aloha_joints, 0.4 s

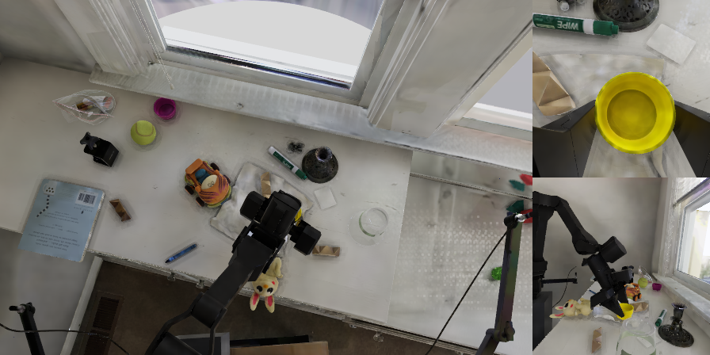R joints -36 101 51 -2 0 1, 343 -244 40, 51 -35 -79, -58 -81 -2, 52. Camera 118 -185 1072, 29 -1 -96, -6 -100 -1
[-0.622, 1.763, 0.888, -0.034, -0.009, 0.009, 0.61]

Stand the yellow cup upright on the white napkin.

[-0.622, 1.762, 0.883, -0.030, -0.008, 0.010, 0.85]
